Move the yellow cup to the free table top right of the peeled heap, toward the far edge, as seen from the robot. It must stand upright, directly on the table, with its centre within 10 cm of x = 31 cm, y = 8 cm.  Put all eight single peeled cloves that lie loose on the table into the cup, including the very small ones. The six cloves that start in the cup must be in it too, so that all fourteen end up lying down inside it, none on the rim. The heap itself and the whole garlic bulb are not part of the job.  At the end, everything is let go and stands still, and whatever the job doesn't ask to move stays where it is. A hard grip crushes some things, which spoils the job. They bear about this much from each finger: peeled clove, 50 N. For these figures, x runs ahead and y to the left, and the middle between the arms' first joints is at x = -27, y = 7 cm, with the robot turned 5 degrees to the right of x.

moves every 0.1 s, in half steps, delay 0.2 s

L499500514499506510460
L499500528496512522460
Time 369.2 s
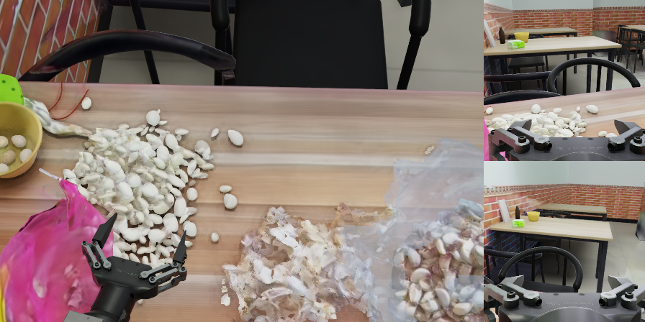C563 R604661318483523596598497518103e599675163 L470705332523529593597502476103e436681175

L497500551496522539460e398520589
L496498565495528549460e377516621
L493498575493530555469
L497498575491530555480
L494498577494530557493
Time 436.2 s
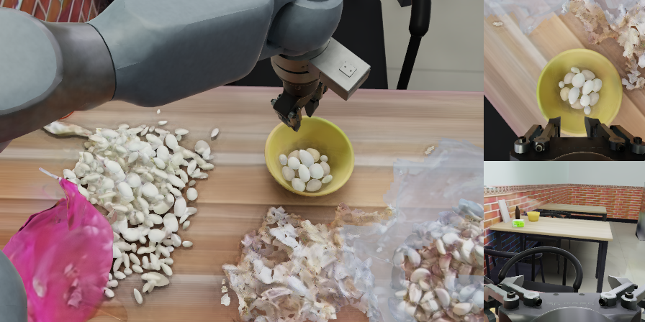C563 R604661318483523596598497518103e599675163 L525702370511599512434516427031e449597311

hold
hold
hold
hold
hold
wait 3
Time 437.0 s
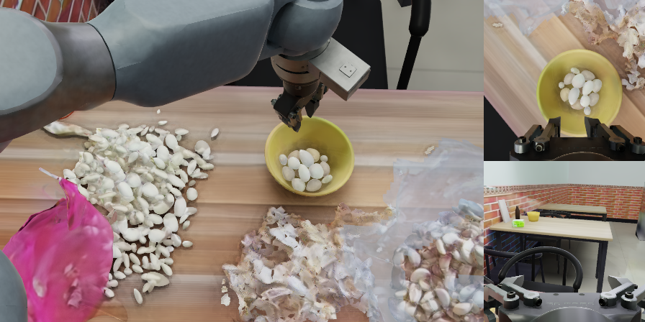C563 R604661318483523596598497518103e599675163 L525702369511599512433516427031e449597311

hold
hold
hold
hold
hold
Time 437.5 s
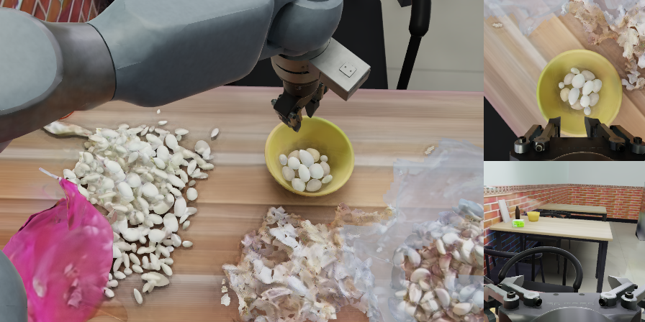C563 R604661318483523596598497518103e599675163 L525702369511599512433516427031e449597311

done
